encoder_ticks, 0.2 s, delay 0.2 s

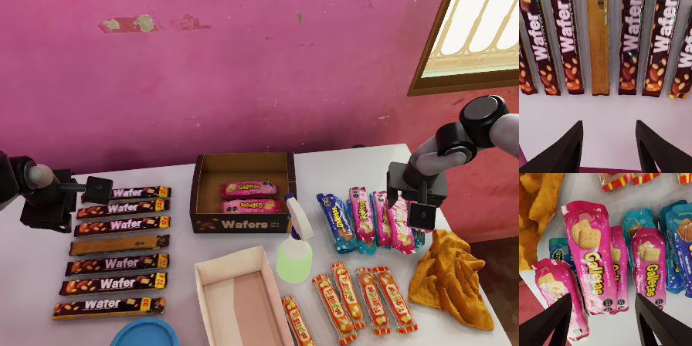R joints -85 55 -87 -75 -26 -55 -49, 420 -289 136, 1 1 -100, 33 95 1, 52. L joints -92 59 -96 -74 15 0 -61, 456 372 164, 9 0 -100, -100 4 -9, 43. Camera 11 62 778, 64 -8 -77, -13 -99 0
1083,2669,1063,1199,1750,1417,1485,52,1006,2715,955,1202,2223,2048,1349,43

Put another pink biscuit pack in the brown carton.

1102,2670,1061,1196,1727,1435,1504,52,1006,2715,955,1202,2223,2048,1349,43
